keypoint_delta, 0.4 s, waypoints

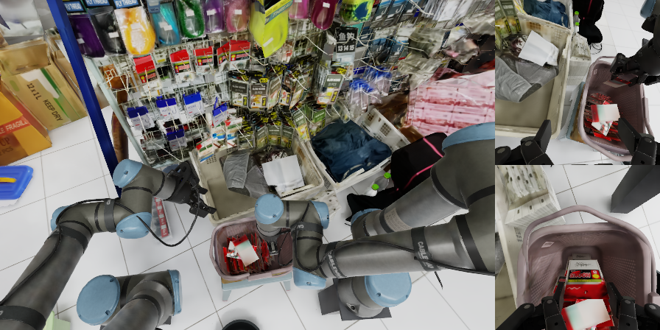R 88 940 288, 12 99 2, 14 0 -99, 60. L -123 814 381, 63 77 10, 42 -22 -88, 88. Camera 1380, 0 84 55, 100 0 0

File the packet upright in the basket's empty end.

R501523500502501484497501517 L501499500497501504501498496
